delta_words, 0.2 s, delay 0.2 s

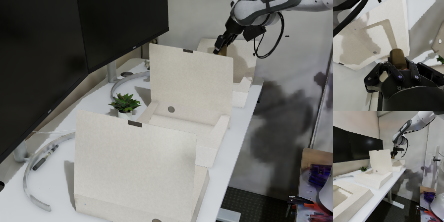R 230 536 1454, -35 89 30, -63 1 -77, 53. Camera 745, 0 50 87, 100 -1 0

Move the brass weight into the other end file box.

R right 4 down 14 away 42 tipaway 1 ccw 5 tipleft 3 close 19
